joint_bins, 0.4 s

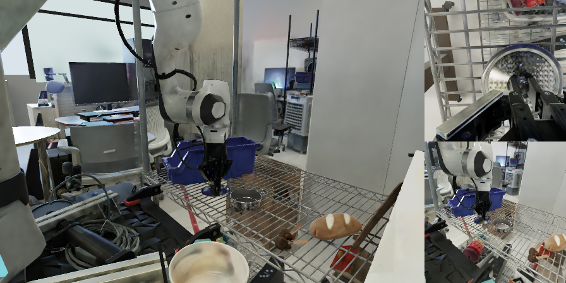R joints 6 40 7 -119 -13 158 110, 553 136 -9, 0 0 -100, 100 5 0, 16. Camera 73 -496 352, 57 78 -25, 80 -59 0

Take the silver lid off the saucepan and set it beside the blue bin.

124 118 131 122 130 125 125 92
